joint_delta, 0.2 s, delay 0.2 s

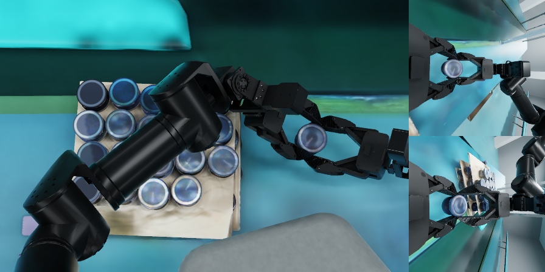R joints 9 -30 7 -85 -7 -11 62, 361 -156 101, 31 86 -41, 94 -34 0, 58. L joints -38 12 -59 -73 0 14 -63, 357 -165 128, -28 -74 -62, -94 35 0, 61. Camera 149 56 1178, 20 0 -98, -1 -100 0

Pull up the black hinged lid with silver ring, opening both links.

R498501500505496496503459 L501510502474504515499458
